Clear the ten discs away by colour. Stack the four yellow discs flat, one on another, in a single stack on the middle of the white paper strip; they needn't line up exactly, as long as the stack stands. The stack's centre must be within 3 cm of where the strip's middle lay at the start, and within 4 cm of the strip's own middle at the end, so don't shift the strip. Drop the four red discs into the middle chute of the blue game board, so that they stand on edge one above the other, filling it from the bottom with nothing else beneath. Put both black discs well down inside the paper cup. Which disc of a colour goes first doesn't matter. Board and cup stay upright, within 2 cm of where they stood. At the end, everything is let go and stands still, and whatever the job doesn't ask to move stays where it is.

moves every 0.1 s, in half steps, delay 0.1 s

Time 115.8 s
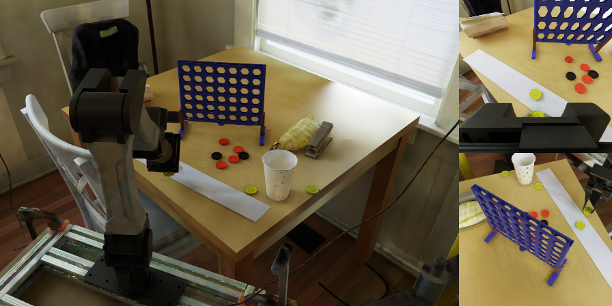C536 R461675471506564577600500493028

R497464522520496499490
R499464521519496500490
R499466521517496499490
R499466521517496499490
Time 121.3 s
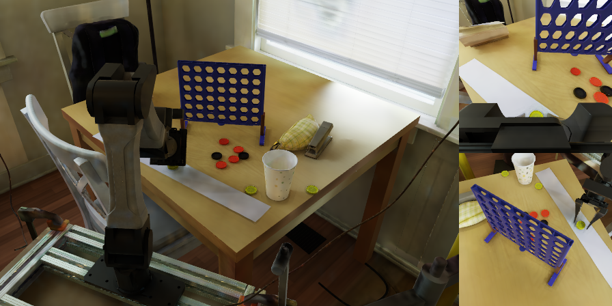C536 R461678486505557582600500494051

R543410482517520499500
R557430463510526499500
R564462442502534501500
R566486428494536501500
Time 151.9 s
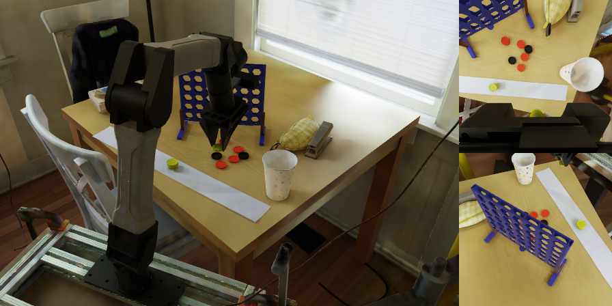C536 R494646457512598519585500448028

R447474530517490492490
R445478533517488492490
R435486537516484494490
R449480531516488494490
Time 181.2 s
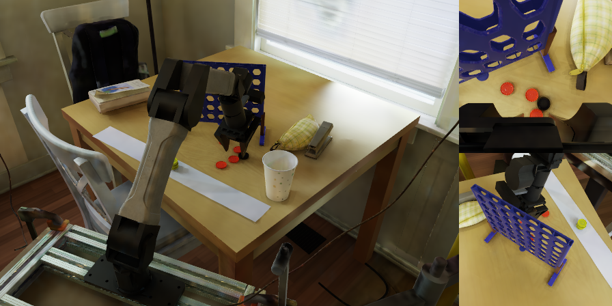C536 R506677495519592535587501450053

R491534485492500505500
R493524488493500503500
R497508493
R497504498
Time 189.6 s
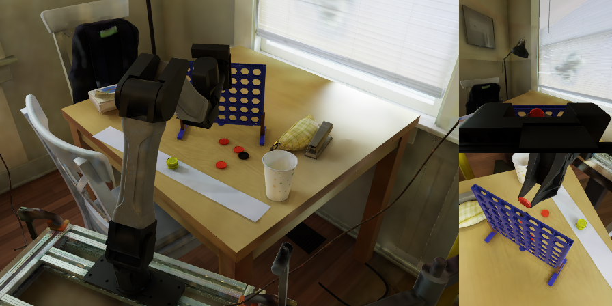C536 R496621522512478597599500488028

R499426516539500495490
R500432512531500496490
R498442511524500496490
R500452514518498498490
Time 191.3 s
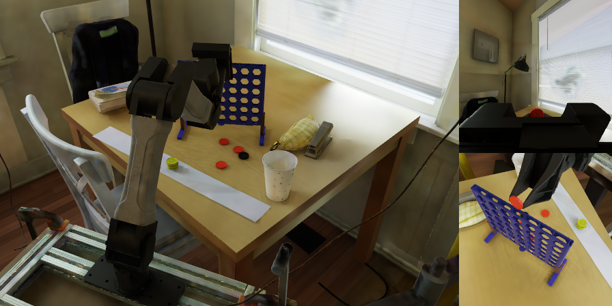C536 R496613528511460591599499488028

hold
R500510500
R501516503497500501490
R501516503
R501520503
R501518503496500502490
R501520503
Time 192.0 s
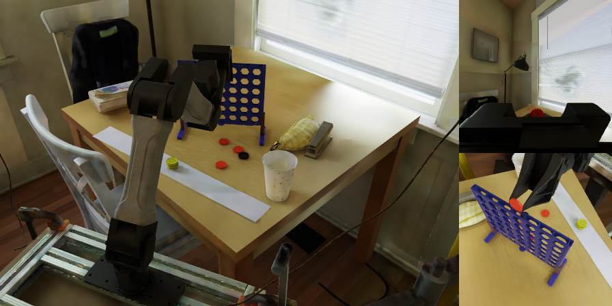C536 R496615528511461592599500488028

R502522504494500501490
R501520503
R501514503
R502510501
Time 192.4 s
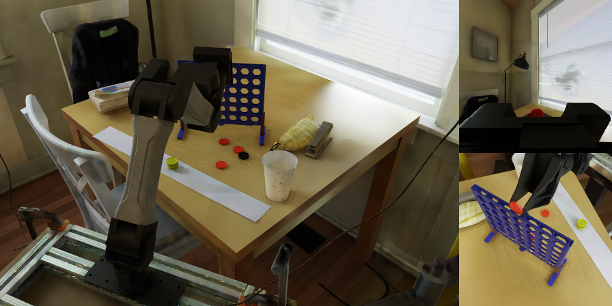C536 R496617528511462592599500488028

R502510501
R500510500
R499508502
R502508501
R500508500
R500508500
R500508500
R502508501
R500508500
R500506500
R500504500
hold
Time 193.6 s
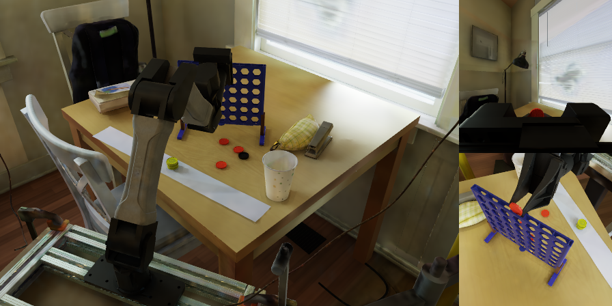C536 R496618528511463592599500488028

hold
hold
R500502500500500500514
R500502500500500500514
R500502500500500500512
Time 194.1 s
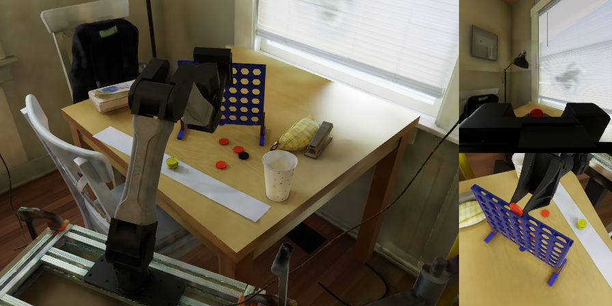C536 R496618529511463592599500488036

hold
hold
hold
hold
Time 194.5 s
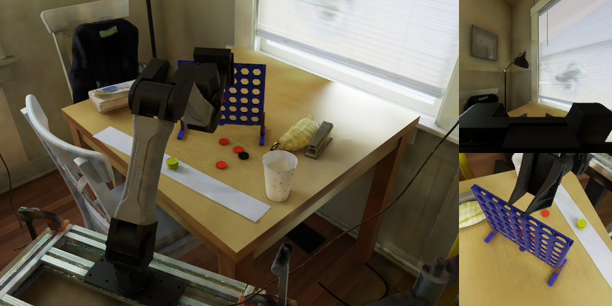C536 R496618529511463592599500488040

hold
hold
hold
hold
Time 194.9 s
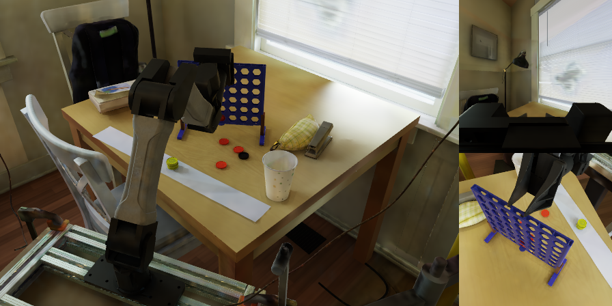C536 R496618529511463592599500488040

R499480494504500498513
R497460491508500498513
R494458462507500497506
R492456432
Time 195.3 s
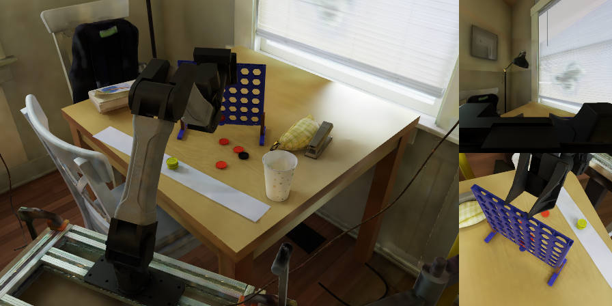C536 R496618528511464592599500488054

R489452421506500499500
R495456416496502499500
R504460414488504500500
R509468417484504502500
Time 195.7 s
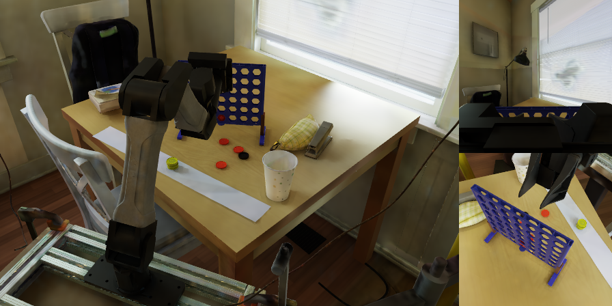C536 R493619518511469594599501488054

R514492423477504502500
R515524429472504503500
R514544435466504504500
R514558438463504505500
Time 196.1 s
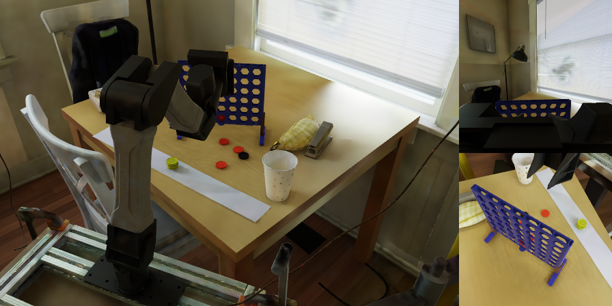C536 R495619506514479597599501486054

R516558439463502505500
R516552443469502504500
R519556445466502504500
R518562447466502504500
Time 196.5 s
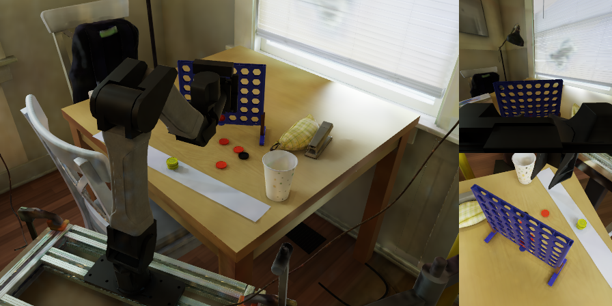C536 R498630498516498599599502484054

R515558452467502503500
R516564453466502504500
R520568455465502503500
R520562458467502503500
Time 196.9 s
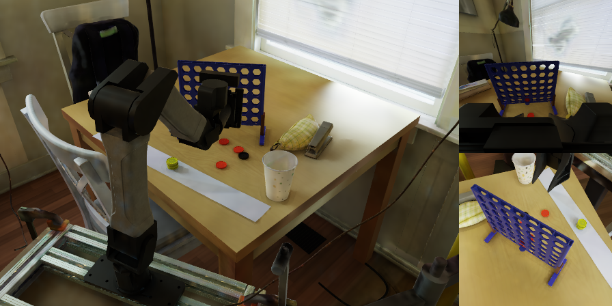C536 R500641492518516597598503482054

R522568462467504503500
R524576470466504504500
R525578476466502504500
R532584487463504505500
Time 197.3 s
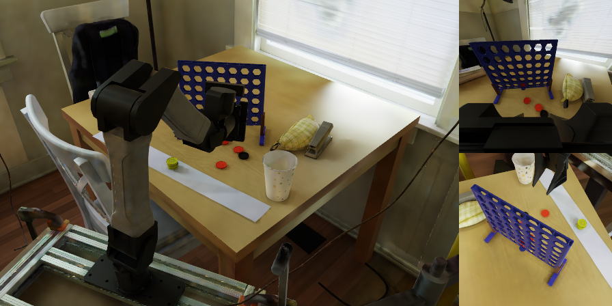C536 R503653486518532593598502480054

R537574498466504504500
R538560508470504502500
R531536504479504499500
R528524509485504497500
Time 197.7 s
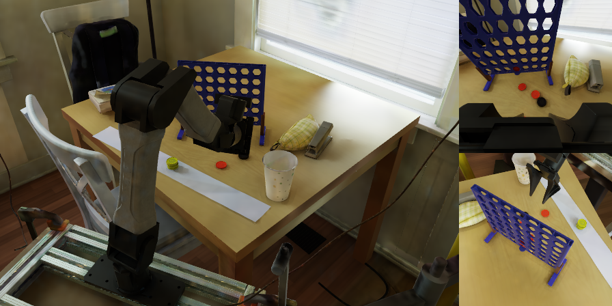C536 R506668487516550585598503480054

R525518516489504498500
R527514525492504497500
R525510524494504498500
R521506519495504497500
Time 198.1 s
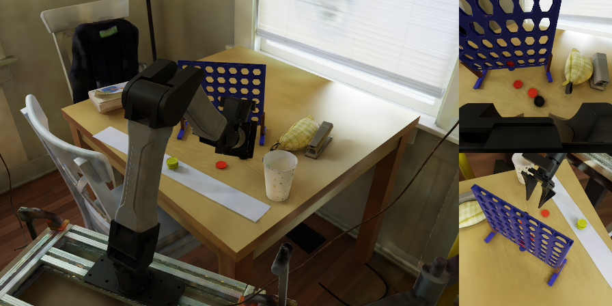C536 R509672489517555582598502478054

R520502518495504497500
R516500515498504496500
R513500516498502496500
R513500516497502498500
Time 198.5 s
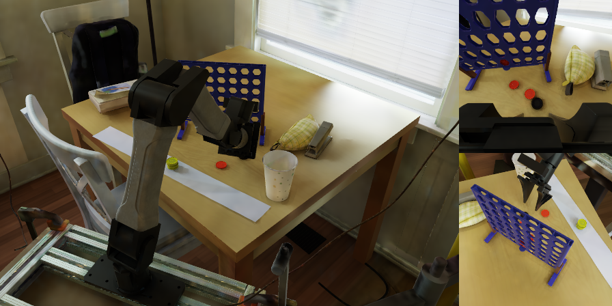C536 R510674490518556581597502477054

R512498518
R512492515
R509488508
R508488505
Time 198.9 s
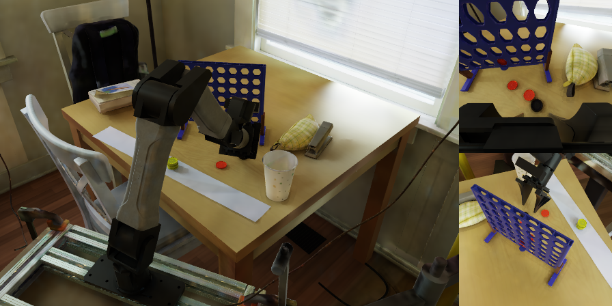C536 R511676492517558580597502477054

R510488507
R510488507
R508488505
R507492504
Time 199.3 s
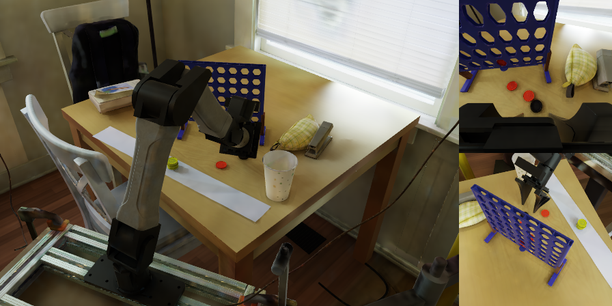C536 R512675492518558580597502477054

R502496501
hold
hold
R502504516
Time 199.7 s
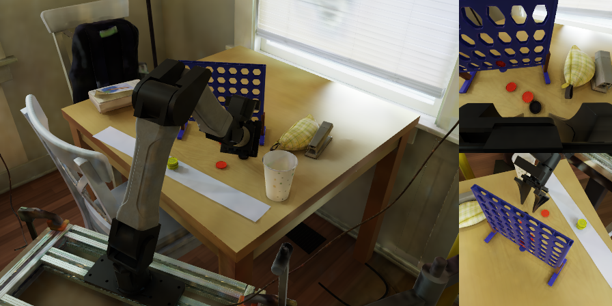C536 R512675493519558580597501476054

R504510527
R506514535
R503518528
R500516514
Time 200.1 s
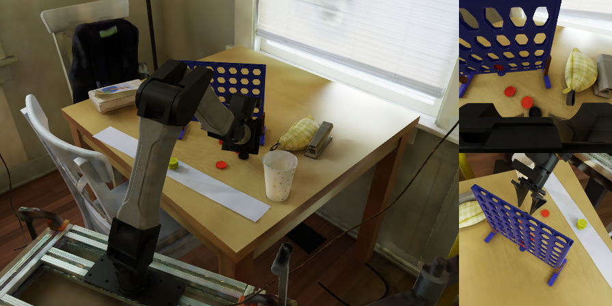C536 R513675497519557580597500477054

R500516507
R499516502
R499516502
R499516502
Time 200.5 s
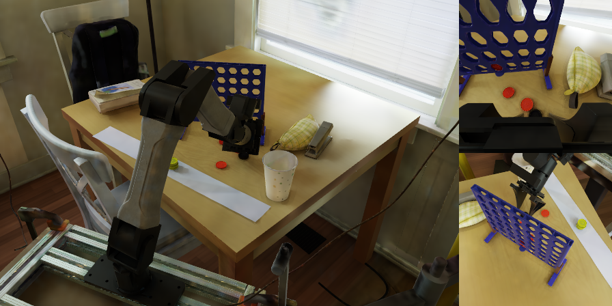C536 R513677498519558580597500477054

R499514504
R499514504
R501514506
R500514507
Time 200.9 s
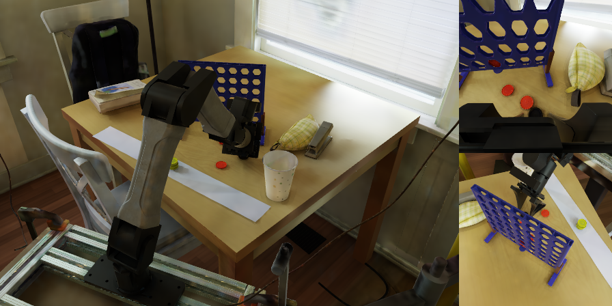C536 R513680497518559579597500477054

R500510507
R500504507
R499504504
R499504504
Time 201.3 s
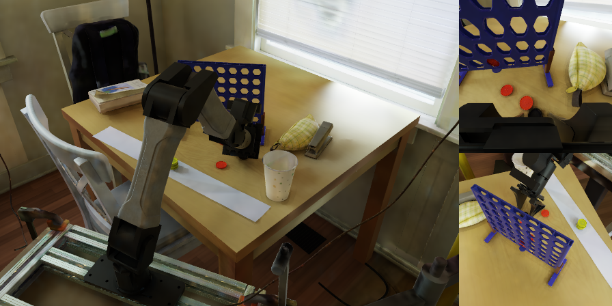C536 R513681498519559579597500477054

R499504504
R499506504
R499506502
R497504501
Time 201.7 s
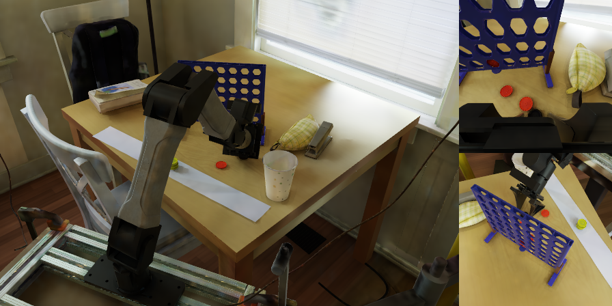C536 R514681498519557580597500477054

R497506498
R496506495
R496506495
R496506495
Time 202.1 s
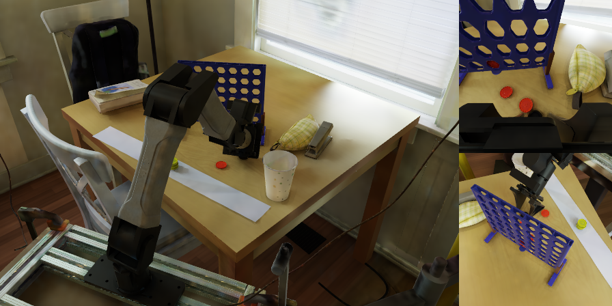C536 R514681499519557580597500477054

R496504495
R496504495
R496506495
R496506495
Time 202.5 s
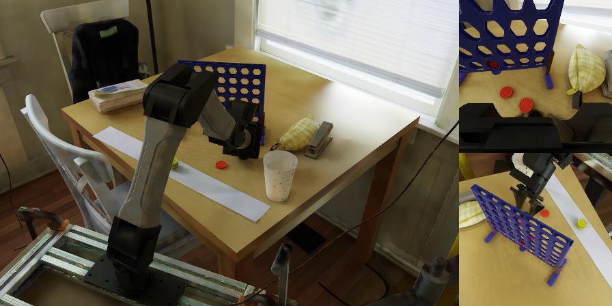C536 R514681499519556580597500477054

R498504496
R498504496497498501460
R498504496497498501460
R499504494498500499473
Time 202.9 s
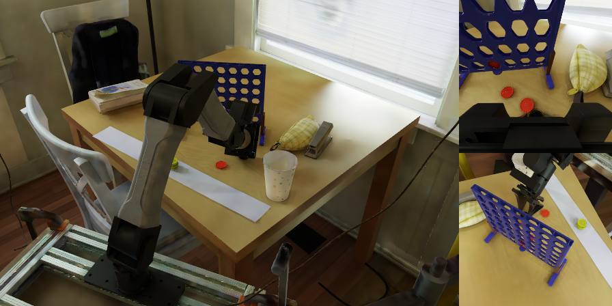C536 R513681499519556581597501477034

R502504494498500499485
R502504494497500501485
R502504494497500501485
R506458502506500494490
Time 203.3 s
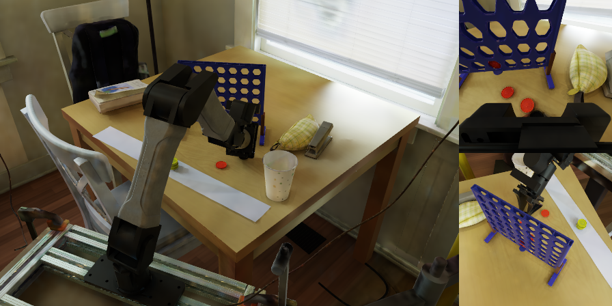C536 R513681499519556581597500477028

R510412511514500490490
R513376506509506494490
R518340505505510496490
R520356513505510496490
R528354497499518502490
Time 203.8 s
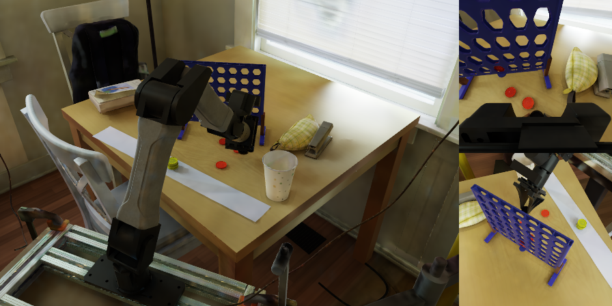C536 R513671497520558579597500475028

R530366472486526510490
R534378436474532519490
R542374417470536521490
R546392404471536519490
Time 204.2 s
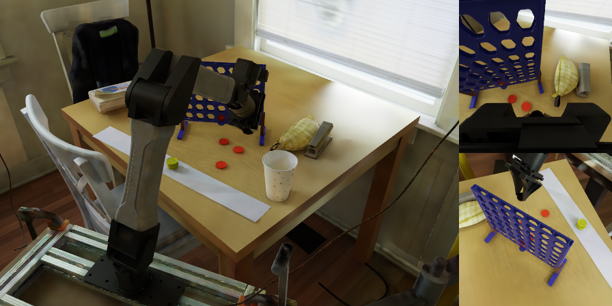C536 R517655495524565572594502466028

R541414398471534519490
R528438402472530517490
R525452404474526519490
R528454409476526515490
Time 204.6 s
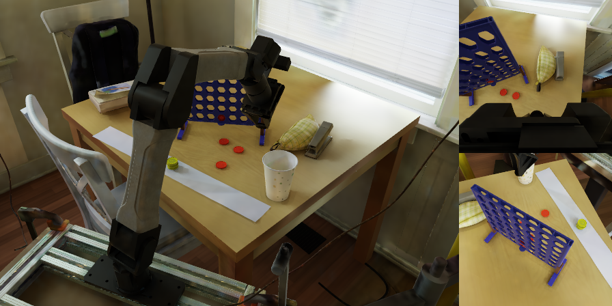C536 R524644482529578556587504450028

R534458412479524515490
R539478415480526513490
R539500415477526514490
R535516420476524515490
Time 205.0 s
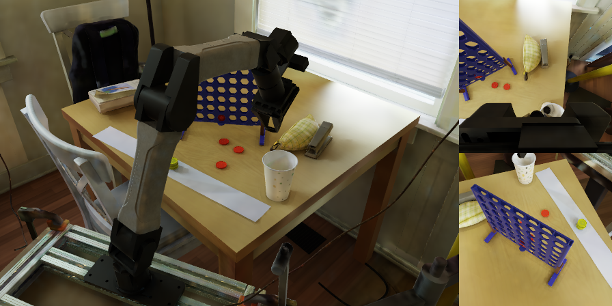C536 R530640468529586542580503440028

R527538444481520511490
R522552466487516508490
R517560485493514503490
R515546495497510501490
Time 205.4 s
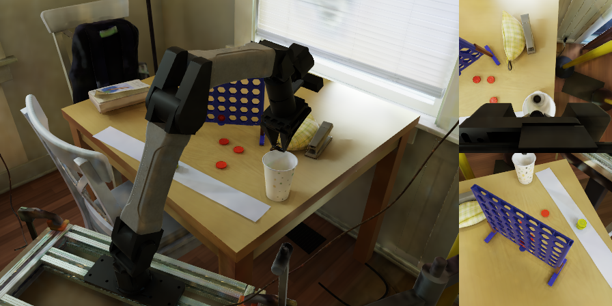C536 R533647457525593528573501432028

R519542508502506497490
R524532518508504491490
R526528522511504490490
R526526522511504490490
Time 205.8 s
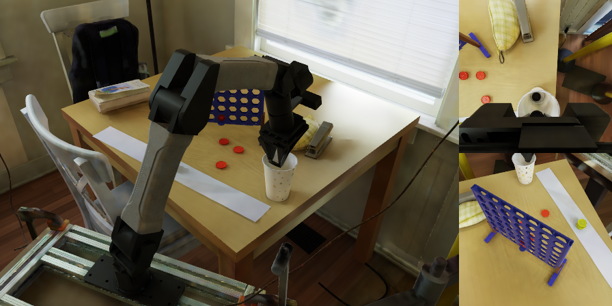C536 R531657454522595523572500430028

R527518525512504489490
R528514523512502489490
R526510522511502490490
R526508522511502490490
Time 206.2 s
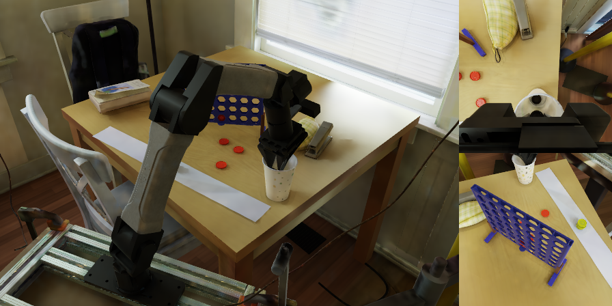C536 R531662455522595523572500430028

R525508521510502492490
R521512519510502492490
R521508519508502491490
R521502516507502493490
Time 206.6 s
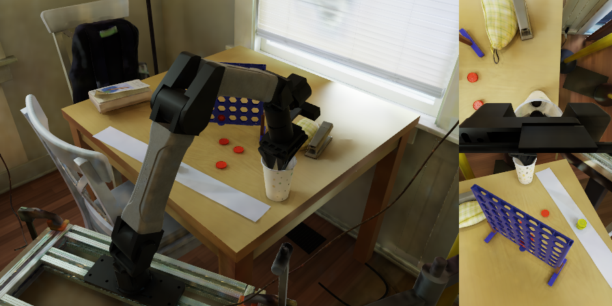C536 R532664455523594524572500430028

R521494519510502492490
R521492519510502492490
R521492519510502492490
R520492518509502494490
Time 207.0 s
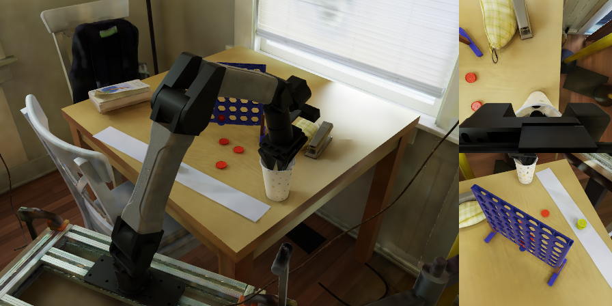C536 R532665455523594524572500430028

R517492514506502494490
R512494510505502496490
R510494507
R508494505
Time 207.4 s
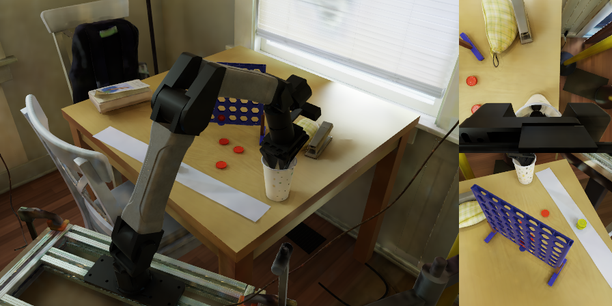C536 R534665457526593526571500430028

R505494503
R503494502
R502496504
R501496503
